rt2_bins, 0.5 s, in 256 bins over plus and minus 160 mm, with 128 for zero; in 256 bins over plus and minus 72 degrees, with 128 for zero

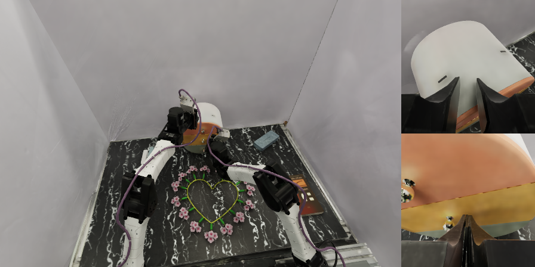R 577 -23 146, 100 4 -8, 1 -93 -36, 0. L 622 42 273, 86 -49 -14, -49 -87 2, 21. Camera -93 58 892, 69 -4 -72, -8 -100 -3

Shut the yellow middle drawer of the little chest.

0 130 128 127 128 129 129 255 128 129 128 128 128 129 197
